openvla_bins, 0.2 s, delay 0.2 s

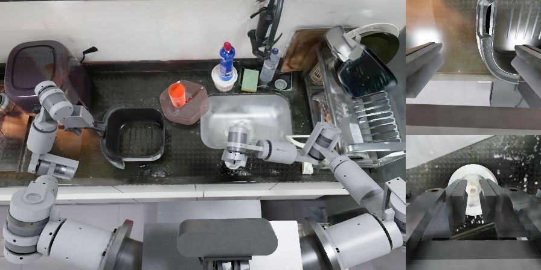R 133 105 1291, 9 10 99, 95 30 -12, 14. L -435 -8 1165, 1 34 94, 100 -1 -1, 74. Camera 1298, 0 -34 -94

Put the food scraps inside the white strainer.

128 129 128 128 128 129 61 128 128 128 128 128 128 254
